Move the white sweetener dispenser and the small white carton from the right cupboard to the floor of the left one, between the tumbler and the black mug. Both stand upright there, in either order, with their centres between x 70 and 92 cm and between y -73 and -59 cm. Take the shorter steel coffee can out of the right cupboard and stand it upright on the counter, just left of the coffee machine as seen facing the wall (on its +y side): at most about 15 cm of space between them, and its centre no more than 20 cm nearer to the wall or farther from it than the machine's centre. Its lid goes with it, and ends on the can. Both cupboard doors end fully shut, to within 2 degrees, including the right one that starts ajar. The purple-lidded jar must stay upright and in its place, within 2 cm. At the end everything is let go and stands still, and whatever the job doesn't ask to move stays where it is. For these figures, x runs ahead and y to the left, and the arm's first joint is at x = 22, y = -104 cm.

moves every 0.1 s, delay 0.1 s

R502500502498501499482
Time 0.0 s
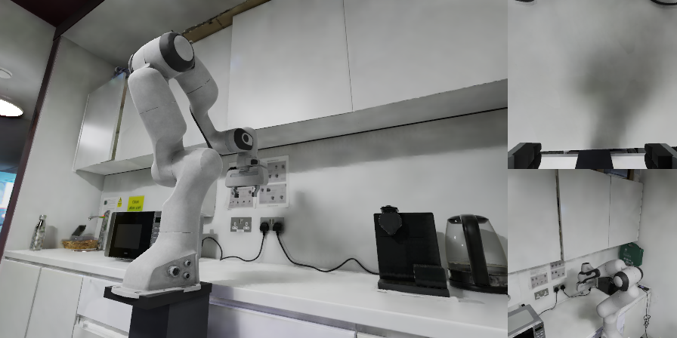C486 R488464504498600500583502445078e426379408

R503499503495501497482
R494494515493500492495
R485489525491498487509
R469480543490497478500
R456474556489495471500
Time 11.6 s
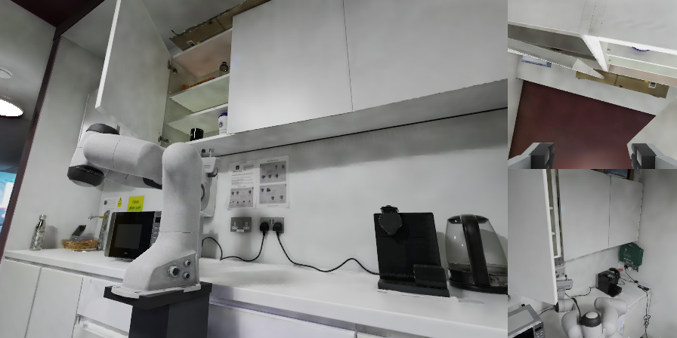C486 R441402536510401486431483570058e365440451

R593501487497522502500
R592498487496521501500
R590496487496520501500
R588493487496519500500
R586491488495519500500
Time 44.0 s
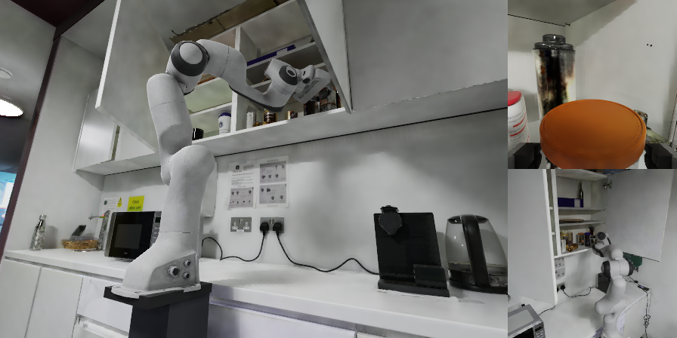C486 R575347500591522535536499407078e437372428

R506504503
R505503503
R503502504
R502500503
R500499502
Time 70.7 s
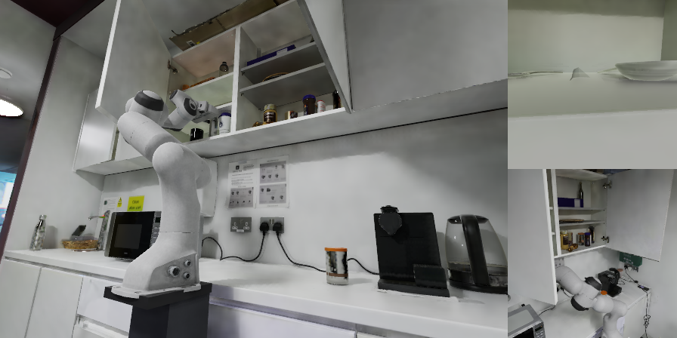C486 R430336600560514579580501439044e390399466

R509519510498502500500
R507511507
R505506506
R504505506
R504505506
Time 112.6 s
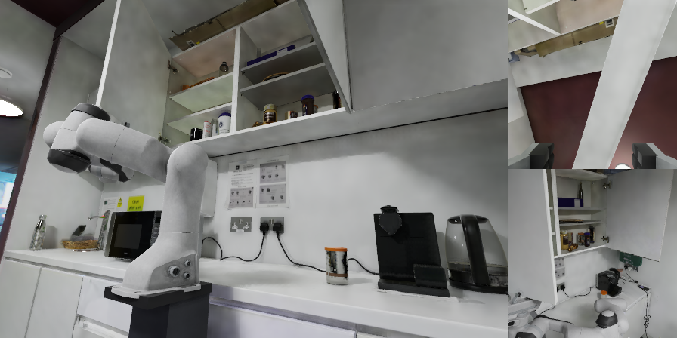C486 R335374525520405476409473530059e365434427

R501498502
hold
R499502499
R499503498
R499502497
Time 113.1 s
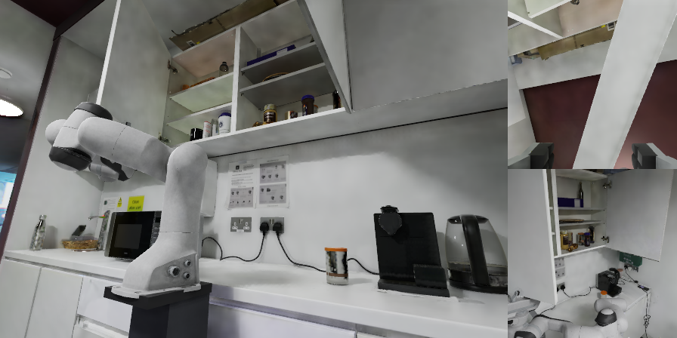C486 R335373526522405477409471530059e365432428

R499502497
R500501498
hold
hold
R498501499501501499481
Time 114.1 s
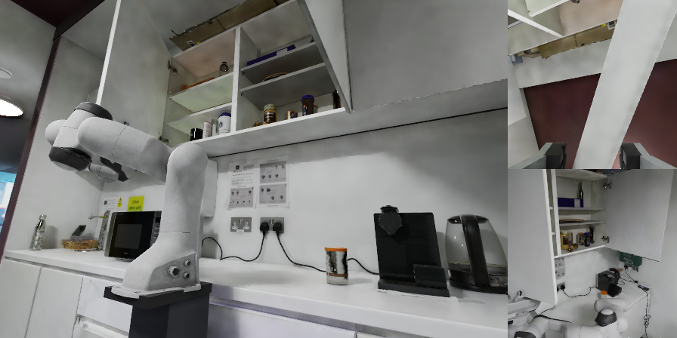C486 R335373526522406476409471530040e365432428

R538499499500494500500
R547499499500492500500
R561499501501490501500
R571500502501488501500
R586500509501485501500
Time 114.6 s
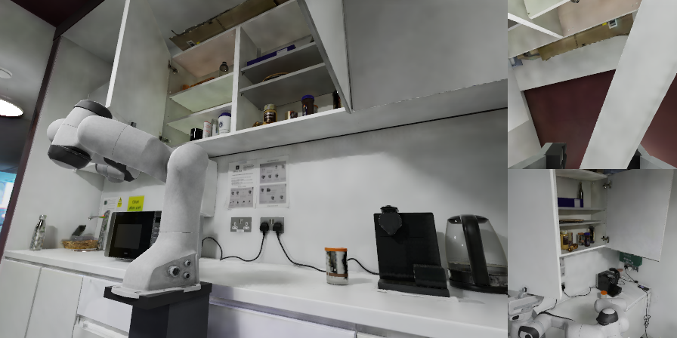C486 R346373526521406475407473525040e366431426

R597501516502483501500e505488494
R606501525502480500500e503487505
R611500533502478500500
R607500541501476499500
R602500546500475499500
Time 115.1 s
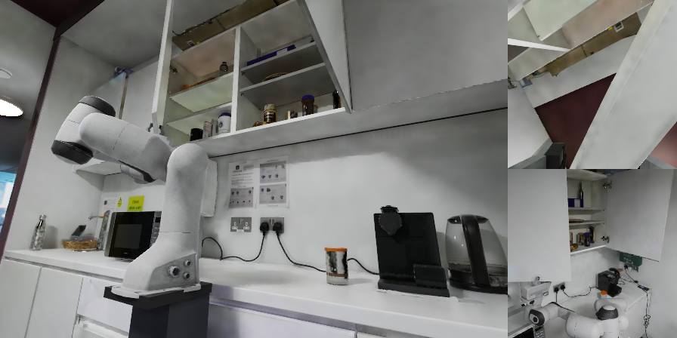C486 R378373534523406476403476504040e367427429

R592502554499473500500
R583504560498472500500e505488551
R572506564498472501500e507490553
R561507565498472501500
R545504559498475500500
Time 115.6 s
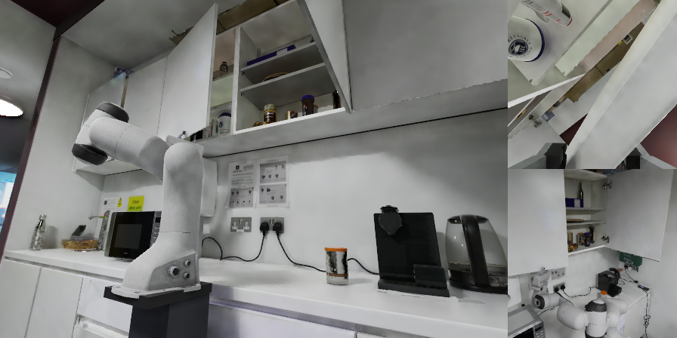C486 R412375554527405485406477475040e369423446

R533501552498477499500
R523497541497480499500
R515495531498483499500
R509494523498486499500
R505495518499488499500
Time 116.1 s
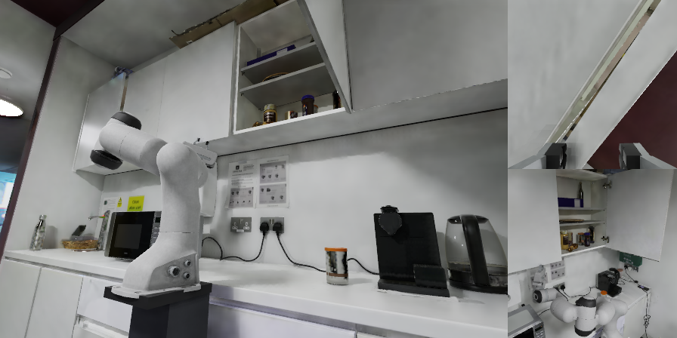C486 R425377571525403495412479456040e372422461

R505494517499490499500
R506493516499491500500
R511489508501492502500
R516486500503494504500e504494503
R509494502500495501500e501500502
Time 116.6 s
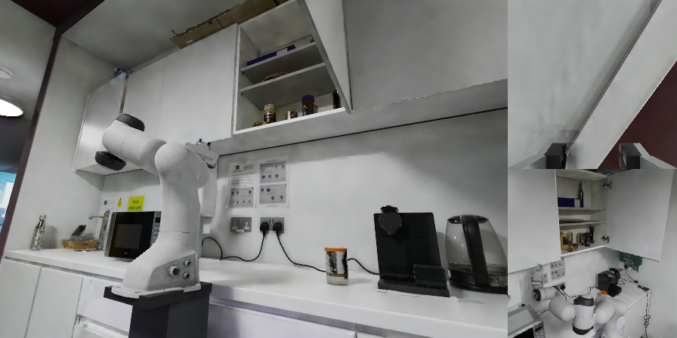C486 R426376576523403497415482450040e373422465

R500502506498496498500
R498504506497496498500
R498504505498496498500
R500503504499497499500
R501501503499497499500
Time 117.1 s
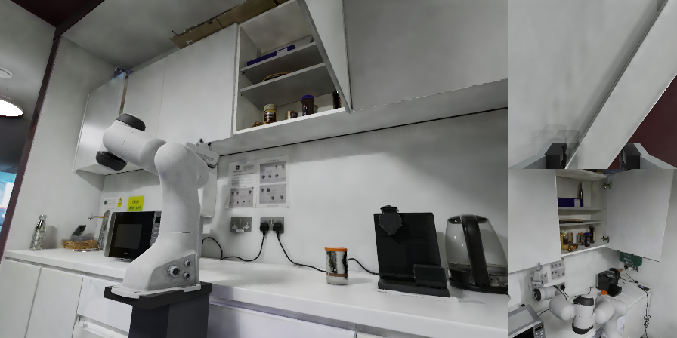C486 R426376576523403498416481449040e374422466

R501500502499497499500
R501500502499497499500
R501500502499497499500
hold
hold
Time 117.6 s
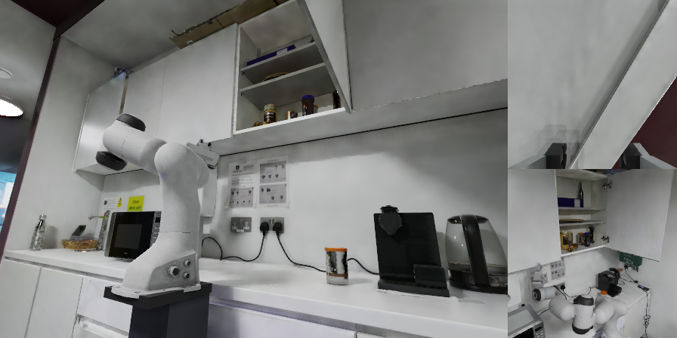C486 R426376577523403499417480447040e374422466

R499499498
R499500498
R499501498
R500501499
R501501499
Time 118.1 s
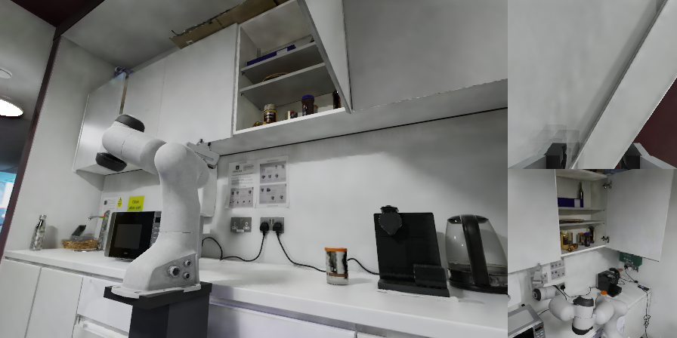C486 R426376577522402500417481447040e373423466

R501501499
hold
hold
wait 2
R500500497501501500528
R500500495502501501528
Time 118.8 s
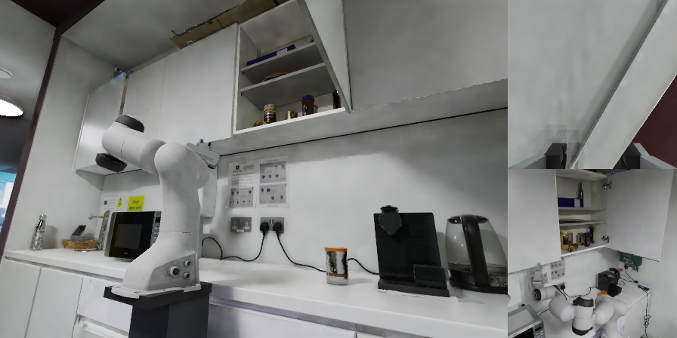C486 R426376577522402500417482447046e373423466

R500504494503501500517
R500509494
R497524493503500499500
R495539493
R499549489502501499500
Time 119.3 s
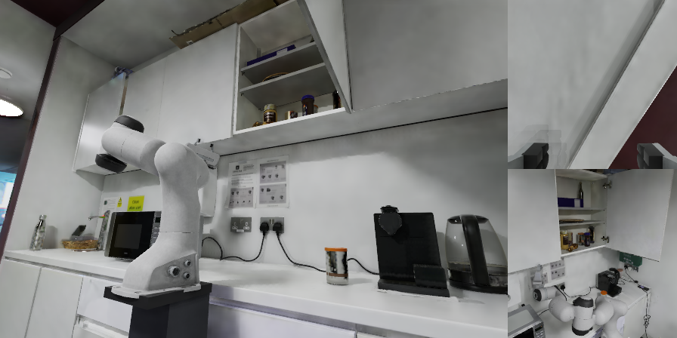C486 R426378577521402499417483447067e373425466

R503552486503502498500
R517543475504505498500
R529534466506507498500
R545522453508511500500e494516497
R555515442509513501500e495512495
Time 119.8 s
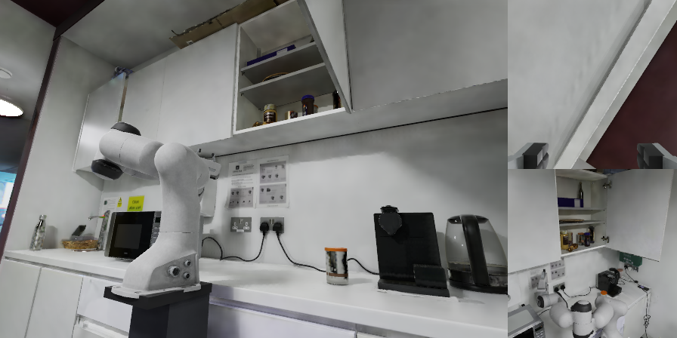C486 R432393571519402496415486450067e371431466

R561509435509515502500
R564504431509516501500
R563503431509517502500
R563503433510517502500
R562504436509517503500e504501512
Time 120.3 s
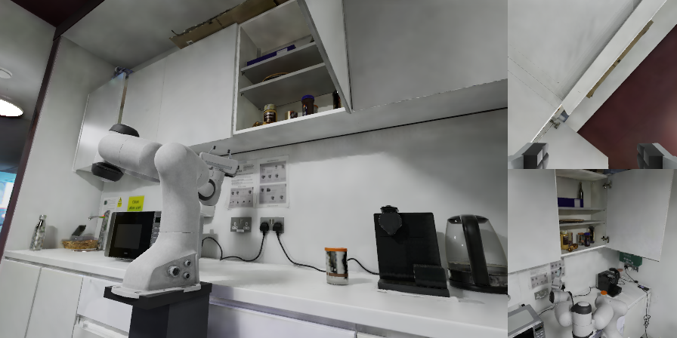C486 R456395547518403483407489466067e371432467

R562504438509516504500e507500517
R563504439509516505500
R565505440508515506500
R566505440508515507500
R566506440508515507500
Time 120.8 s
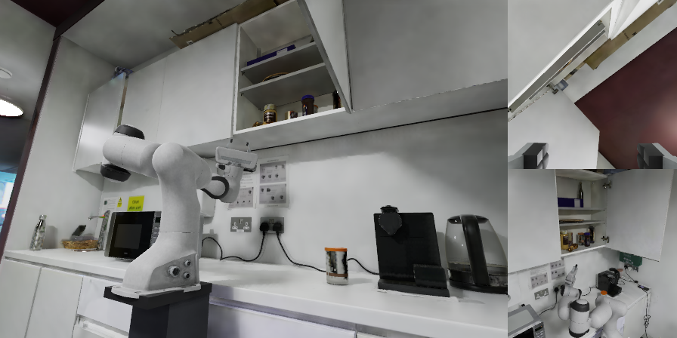C486 R480394522516406469402488484067e374431473

R564506439509515506500
R563506439509515506500
R563505440508515506500e533485538
R563504441506514506500e538483539
R562504441506514506500
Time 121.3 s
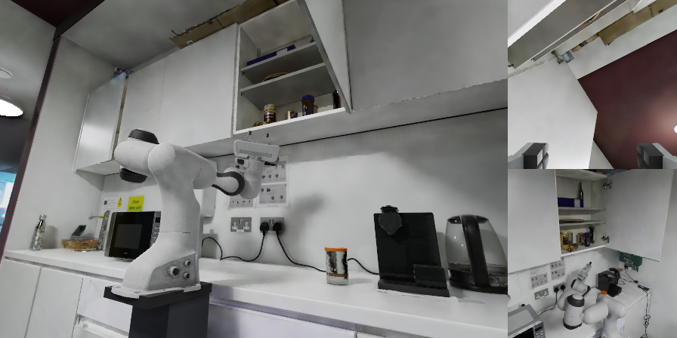C486 R502393498511410458401486503067e383429486

R560503441505513506500
R560503442506513507500
R560502443506512507500
R559501443506511507500
R558501442506511507500
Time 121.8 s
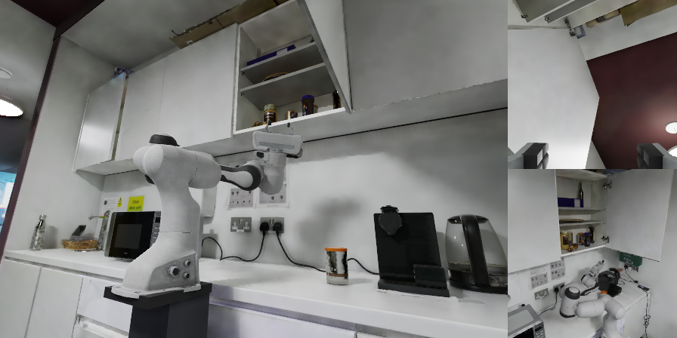C486 R521392473505412452403483519067e400427501

R556500442506510507500
R554500442506509507500
R552499443506508507500
R550498444506508506500e563468505
R549497447506508506500e563469501
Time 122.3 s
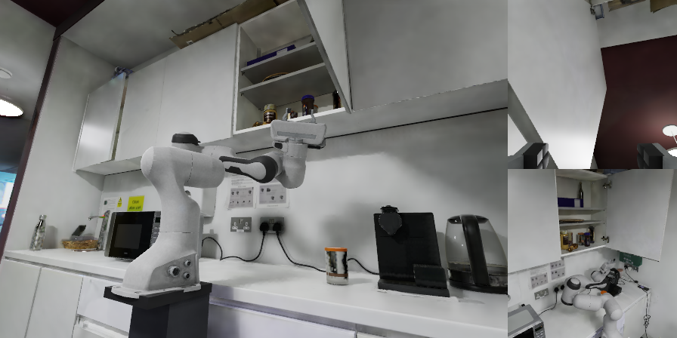C486 R537391449502414449408479532067e422421509

R548495449505507506500
R547493453505506505500
R545491454505506505500
R540485465505505505500
R536479474504504504500
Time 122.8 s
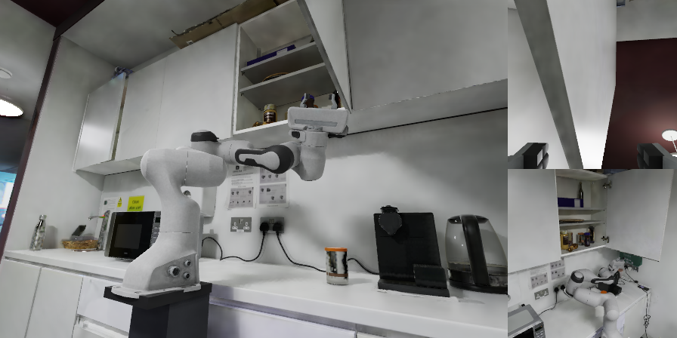C486 R549387430500415448412475541067e442417511

R529472487504502504500
R525468496504501503500
R522471498504501504500
R521475498504501504500
R514491498503501504500
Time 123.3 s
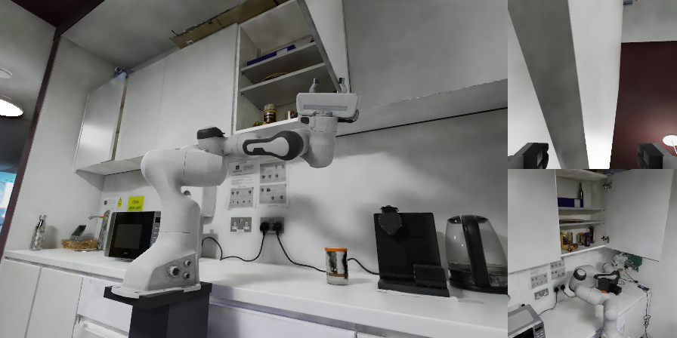C486 R555377426500414449413475543067e449414509

R508504499501501504500
R507509499501501504500
R507510499501501504500
R507509500502501504500
R507508500502501503500
